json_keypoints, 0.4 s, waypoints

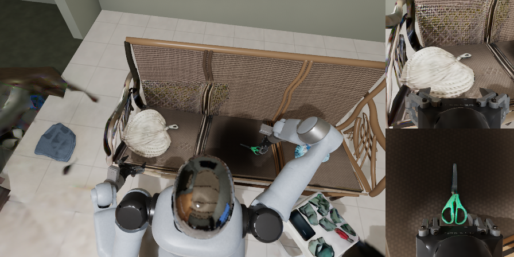R 492 -347 23, 3 14 -99, 96 -27 0, 53. L 303 333 153, 79 -20 -57, -23 -97 2, 102. Camera -124 23 1285, 49 3 -87, 10 -99 2
{"right": {"points": [487.4, -363.7, 141.6, 456.2, -337.1, 23.0, 526.9, -357.1, 22.7]}, "left": {"points": [207.6, 357.4, 221.9, 288.8, 274.1, 154.3, 316.9, 392.6, 151.7]}}

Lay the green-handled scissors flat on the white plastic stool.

{"right": {"points": [457.9, -382.2, 241.8, 437.6, -358.1, 122.8, 490.2, -374.0, 123.3]}}
